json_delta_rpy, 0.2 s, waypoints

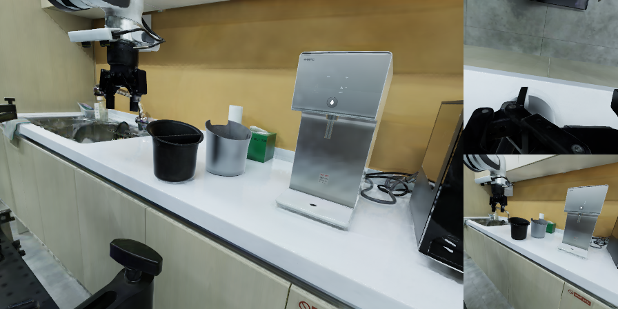R 410 88 206, -10 -7 -99, -14 99 -6, 88. Camera 64 -502 290, 80 53 -27, 57 -81 10

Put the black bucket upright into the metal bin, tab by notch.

{"arm": {"position": {"x": 10.1, "y": -5.3, "z": 3.7}, "grip": 0.57}}
